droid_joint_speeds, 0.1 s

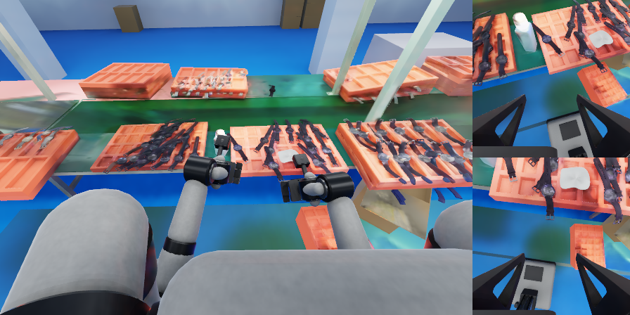R joints 24 12 -10 -141 1 81 1, 449 -143 123, 54 8 -83, 15 -99 0, 89. L joints 15 12 -14 -137 5 76 2, 502 105 171, 64 -17 -75, -25 -97 0, 89. Torso joints 702. Base. Camera 64 58 683, 70 1 -72, 0 -100 -2

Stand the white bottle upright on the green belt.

[0.00, 0.00, 0.00, 0.00, 0.00, 0.00, 0.00, 0.01, 0.00, 0.00, 0.00, 0.00, 0.00, 0.00, 0.00, 0.01, 0.000, 0.050, 0.002, 0.01]
